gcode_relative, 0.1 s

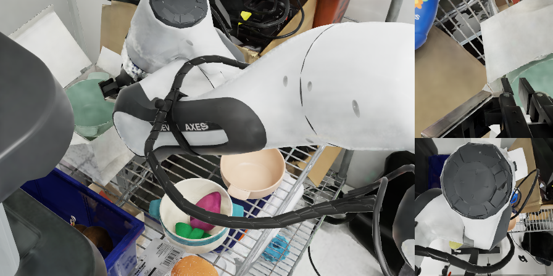R 860 -127 167, 47 -15 -87, 42 90 7, 15. Camera 352 328 872, 38 -50 -78, -80 -60 0

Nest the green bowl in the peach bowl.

G91 G1 X0.0 Y0.0 Z0.0 A-0.2 B0.1 C0.2 S15.4
